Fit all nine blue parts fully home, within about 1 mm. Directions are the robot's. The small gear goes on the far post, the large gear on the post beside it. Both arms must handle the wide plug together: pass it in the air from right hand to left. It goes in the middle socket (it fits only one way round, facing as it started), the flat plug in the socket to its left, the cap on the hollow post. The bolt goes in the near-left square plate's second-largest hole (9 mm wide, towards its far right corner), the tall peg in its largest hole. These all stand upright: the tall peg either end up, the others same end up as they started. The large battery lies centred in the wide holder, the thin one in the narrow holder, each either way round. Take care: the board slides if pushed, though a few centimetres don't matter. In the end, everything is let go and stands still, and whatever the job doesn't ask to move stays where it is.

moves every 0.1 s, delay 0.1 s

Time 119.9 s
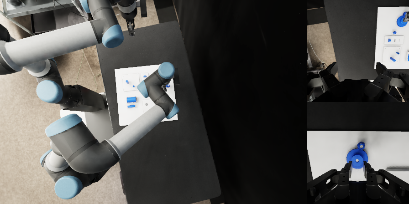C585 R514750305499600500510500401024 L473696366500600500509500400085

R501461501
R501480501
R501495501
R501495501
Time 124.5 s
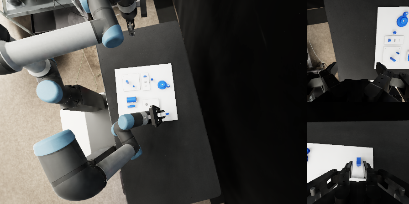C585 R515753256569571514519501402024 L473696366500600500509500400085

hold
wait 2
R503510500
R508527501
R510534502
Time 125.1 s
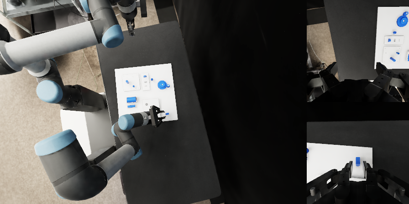C585 R516757256569571514519501402024 L473696366500600500509500400085

R506523501
R502508500
hold
hold
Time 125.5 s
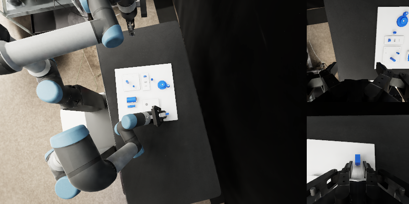C585 R518762256569571514519501402024 L473696366500600500509500400085

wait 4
R500500500500499500476
R500500500500499500476
R500500500500500500477
R500501500500500500490
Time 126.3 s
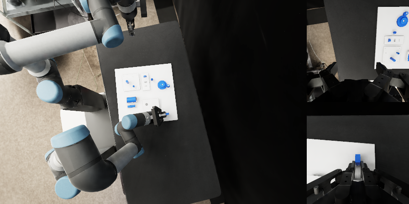C585 R518762256569571514520501402011 L473696366500600500509500400085

R500501500499500500489
R499500501499500500489
hold
hold
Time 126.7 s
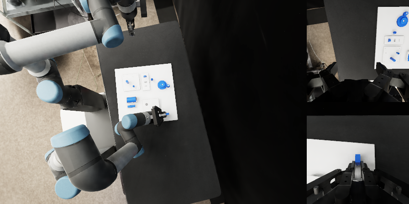C585 R518762256569571514519500402011 L473696366500600500509500400085

hold
hold
R500496500
R500492500
R500486500
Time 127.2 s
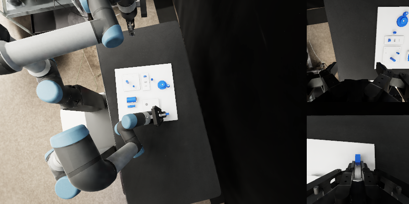C585 R518761256569571514519500402011 L473696366500600500509500400085

R499482500
R500486500
R500493500
hold
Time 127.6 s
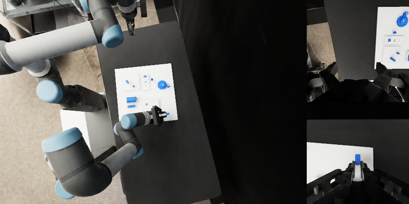C585 R518757256569571513519500402011 L473696366500600500509500400085

hold
R497499508
R490499528501501501490
R477498556501503502490
R463494579500505503490
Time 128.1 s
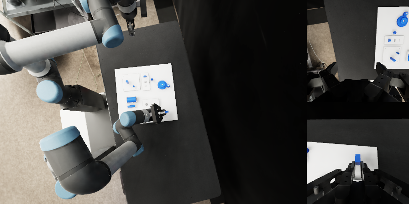C585 R514757265568572513518501402011 L473696366500600500509500400085

R448489593500506501490
R437484595500505499490
R431481587500504497490
R437481570500503497490
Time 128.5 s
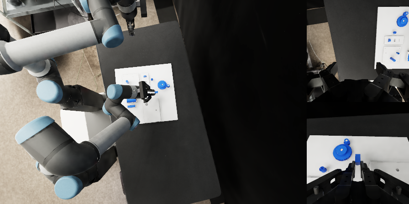C585 R493752299569572509512500401011 L473696366500600500509500400085

R456486544500502497490
R480493520
R495499505
hold
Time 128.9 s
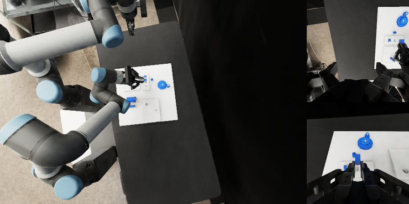C585 R482748310571570507510500401011 L473696366500600500509500400085

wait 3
L508511489499499501500
L527540460498499504500
L546576420497499508500
L550603386497500512500
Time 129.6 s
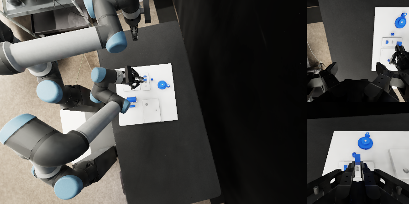C585 R482749310571570507510500401011 L481708354495600498510499401085

L530572419498500509500
L516569418500500509500
L506565422501500509500
L503566420501500509500
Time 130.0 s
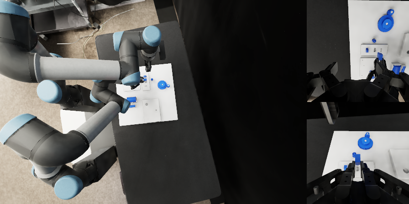C585 R482748310571570507510500401011 L490737320483598497510499401085

L499531463501500504500
L499509490
hold
hold
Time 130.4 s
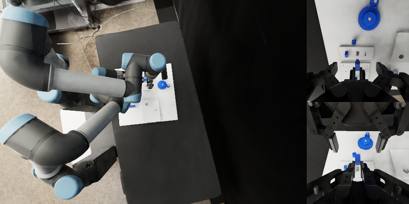C585 R482748310571570507510500401011 L490745310479598498510500401085

hold
L500501499500500500460
L500502499500500499460
L501503499500501498460
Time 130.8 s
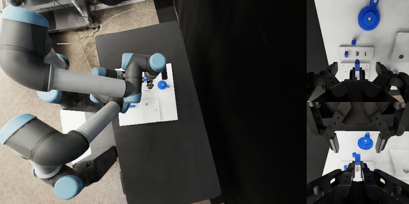C585 R482748310571570507510500401011 L490745310480598498510500401068

L500503499500501498460
L500502500500500499471
L500501500500500500482
L500501500
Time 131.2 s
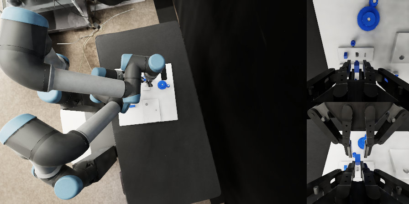C585 R482748310571570507510500401011 L489746310481598498510500401024

L500501500
L500502500
L500502500
hold
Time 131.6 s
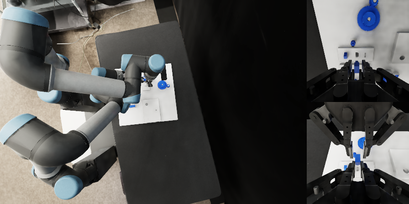C585 R482748310571570507510500401011 L489747310481598498510500400024

hold
L500501500500500500476
L500501500500500500476
L500501500500500500477
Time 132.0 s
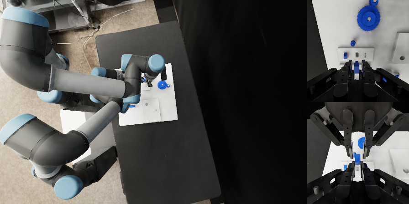C585 R482749310571570507510500401011 L489747310481598498510500400011

L500500500500500500489
L500500500500500500489
L500500500500500500489
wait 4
R500499500500500500514
R500499500500500500513
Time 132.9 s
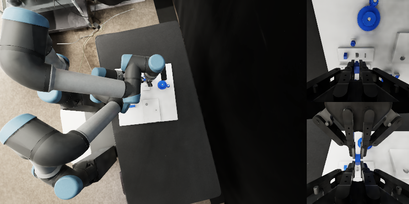C585 R482749310571570507510500401011 L489747310481598498510500400011

R500499500500500500513
hold
hold
hold
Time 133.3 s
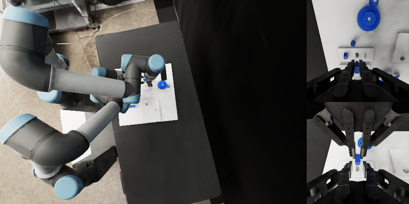C585 R482749310571570507510500401024 L489747310481598498510500400011

R493493499
R486486498
R482487496
R484493493
R485498492
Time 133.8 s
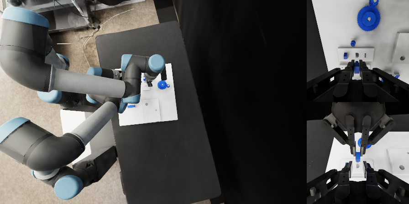C585 R477745309571570507510500401024 L489747310481598498510500400011

R485498491
R485499492
R486499491
R487499492
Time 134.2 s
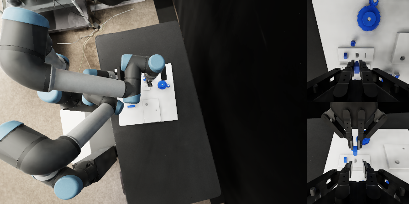C585 R472744306571570507510500401024 L489747310481598498510500400011

R491499494
R492498495
R492497495
R491497494
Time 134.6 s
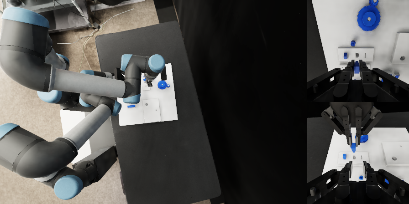C585 R469743305571570508510500401024 L489747310481598498510500400011

R492498495
R492498495
R493498495
R494498496
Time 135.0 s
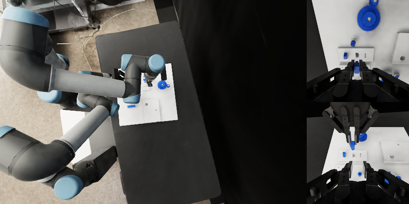C585 R466742304571570508510500401024 L489747310481598498510500400011

R495498496
R494499496
R495499496
R496499497
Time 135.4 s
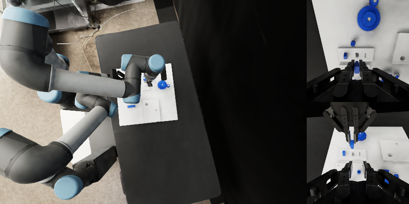C585 R464741303571570508510500401024 L489747310481598498510500400011

R496499497
R496500496
R496500496
R497500497
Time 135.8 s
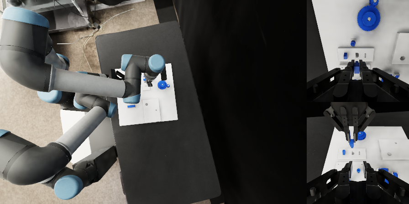C585 R463740303571570507510500401024 L489747310481598498510500400011

R497499498
R498500497
R497500497
R497500497
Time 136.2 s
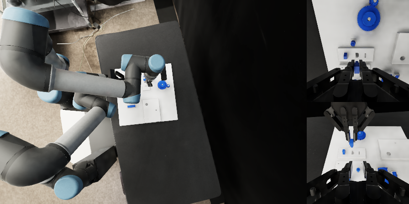C585 R462740302571570507510500401024 L489747310481598498510500400011

R497499497
R498500497
R497500497
R497500497
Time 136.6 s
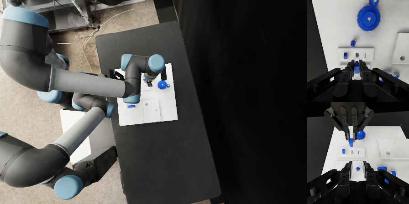C585 R462739302571570508510500401024 L489747310481598498510500400011

R497500497
R499501497
R499501498
R500501498
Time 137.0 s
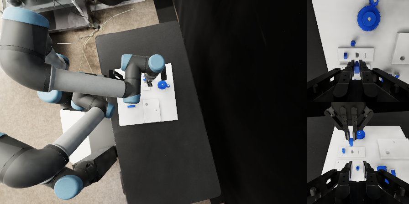C585 R461739301571570507510500401024 L489747310481598498510500400011

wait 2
L500511500
L501532500500500501490
L500540500
L500526500
L499508500
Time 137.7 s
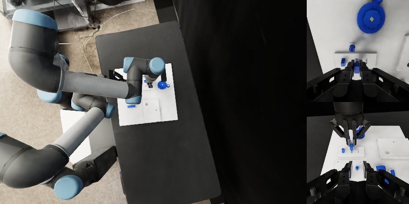C585 R461739301571570507510500401024 L490758310480598498510500400011

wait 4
L500501500
L500502500
hold
L500502500
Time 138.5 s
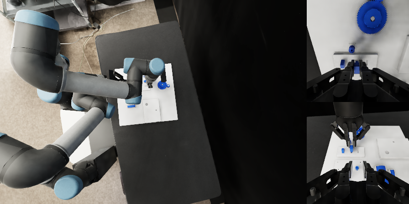C585 R461739301571570507510500401024 L489758310480598498510500400011

L500502500
L499502500
L499502500
hold
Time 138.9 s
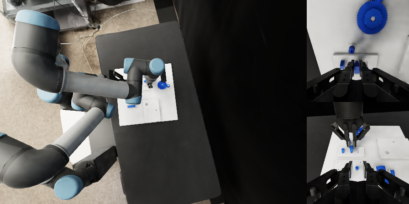C585 R461739301571570507510500401024 L489759310480598498510500400011

L500501500
L500501500
L500502500
hold
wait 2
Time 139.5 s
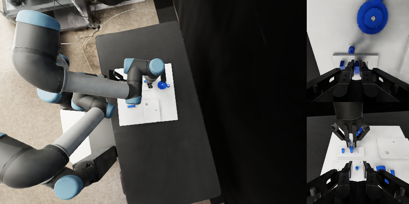C585 R461739301571570507510500401024 L489760310480598498510500400011

L500501500
hold
L500502500
hold
L500502500
L500502500
L500503500
L500503500
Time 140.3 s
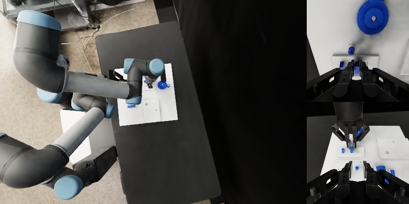C585 R461739301571570507510500401024 L489761310480598498510500400011

L500503500
hold
hold
hold
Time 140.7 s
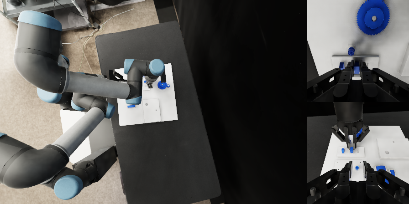C585 R461739301571570507510500401024 L489761310480598498510500400011

hold
L500500501500500501514
L500500501500500501508
L500499500500500500508
hold
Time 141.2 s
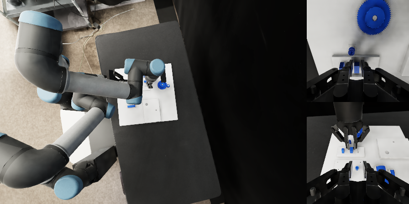C585 R461739301571570507510500401024 L489761310479598498510500400020

L500491500
L500484500
L501474500
L502470500
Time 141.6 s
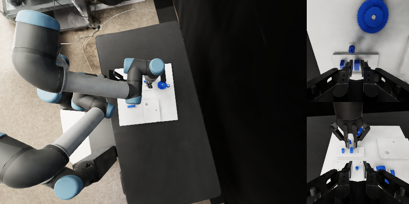C585 R461739301571570507510500401024 L489757310479598498510500400019

L502466500
L501467500
L501477500
L502489500
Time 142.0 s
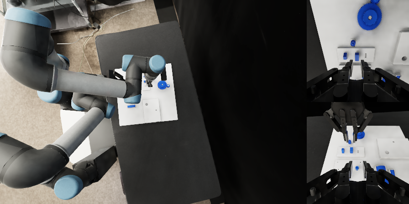C585 R461739301571570507510500401024 L489747310479598498510500400019

L502497500
L502497500
L502497500
L502497500
L501498500
hold
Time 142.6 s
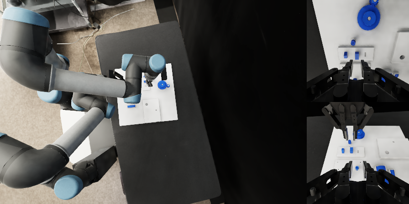C585 R461739301571570507510500401024 L489746310480598498510500400019

hold
hold
hold
hold
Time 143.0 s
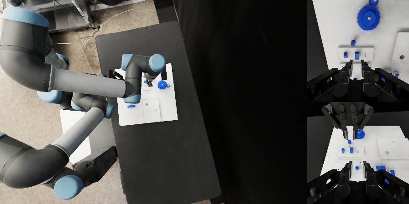C585 R461739301571570507510500401024 L489746310480598498510500400019

hold
hold
hold
hold
